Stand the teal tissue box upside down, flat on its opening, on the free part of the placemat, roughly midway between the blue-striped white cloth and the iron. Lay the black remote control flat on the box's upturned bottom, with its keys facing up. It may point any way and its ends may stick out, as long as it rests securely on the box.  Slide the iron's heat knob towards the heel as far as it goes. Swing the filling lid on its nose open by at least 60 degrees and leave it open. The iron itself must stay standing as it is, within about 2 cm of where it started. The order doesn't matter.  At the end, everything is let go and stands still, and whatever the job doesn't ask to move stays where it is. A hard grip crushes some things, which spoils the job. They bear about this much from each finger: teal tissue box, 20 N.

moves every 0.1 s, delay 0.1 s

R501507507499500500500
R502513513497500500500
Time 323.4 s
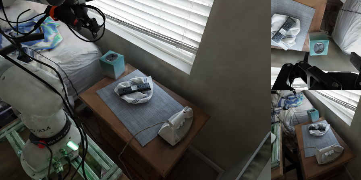C549 R446605424504597526415489552087e411501303

R504528528495500501492
R507540542492500501492
R511549553490501502488
R512554561489501503494
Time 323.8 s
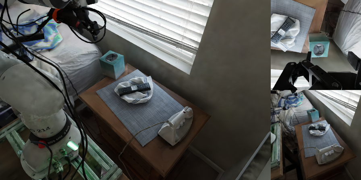C549 R446613430504598521415493552077e416499315

R512557565489501504489
R512557566490501504494
R511557566490502504490
R510557566491502504495
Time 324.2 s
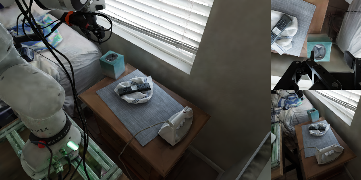C549 R449628444503599510415497553066e429500340

R510558562491502503490
R512559557491502503500
R513553545493502502500
R513547535494501501500
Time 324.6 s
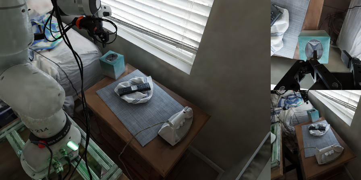C549 R451645458499600504416497553056e442509361

R510534525496501500500
R508523518497501499500
R506511513
R506503509
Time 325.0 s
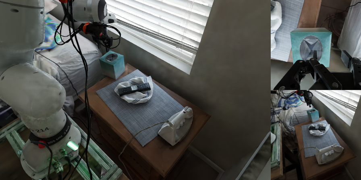C549 R452654463497600501416497554056e448516370

R505499507
R506498505
R506498504
R506499503
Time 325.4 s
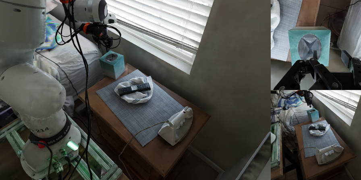C549 R452654464498600501416498554056e448517371

R504499502
R502500502
hold
hold
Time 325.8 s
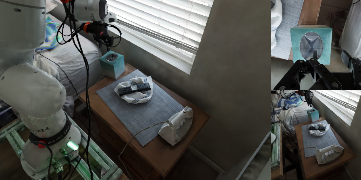C549 R453654465499600500416500554056e448517372

hold
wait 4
R500514501
R500527502
R500530503
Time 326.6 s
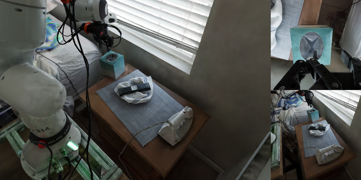C549 R454656464500600499416501554056e448519373

R499534506
R499531507
R499528508
R499521508
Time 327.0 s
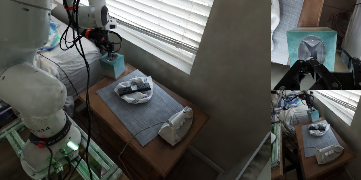C549 R454665464500600497416501554056e450523377

R499517508
R499513507
R499512506
R499511506
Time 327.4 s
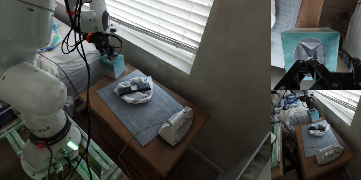C549 R454670464500600497416501554056e450526380

R499511506
R499511506
R500510505
R500507505503500500472
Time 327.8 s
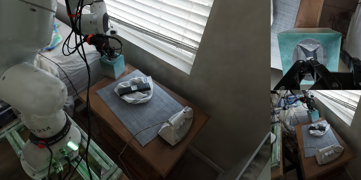C549 R454673465500600497416501554056e451528381

R500504505503500500472
R499502505503500500475
R499501505503500501485
R499501505
